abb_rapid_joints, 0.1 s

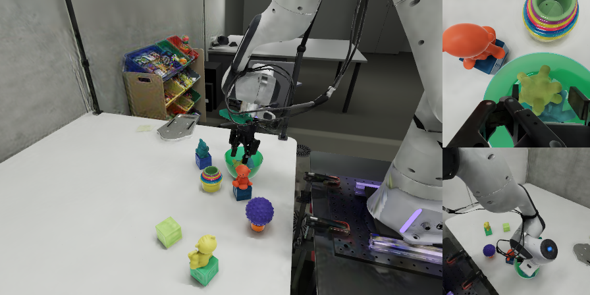R joints -20 36 -10 -125 54 146 53, 460 -220 86, 15 33 -93, 78 -62 -10, 65. Camera 326 550 640, 21 -81 -54, -97 -26 0
MoveAbsJ [-20.3,36.0,-9.9,-124.6,53.8,145.8,53.2], vmax, fine, tool0;
g_MoveTo 64.6;

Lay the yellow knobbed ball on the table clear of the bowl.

MoveAbsJ [-19.4,38.1,-10.3,-123.1,53.0,145.4,54.9], vmax, fine, tool0;
g_MoveTo 65.5;
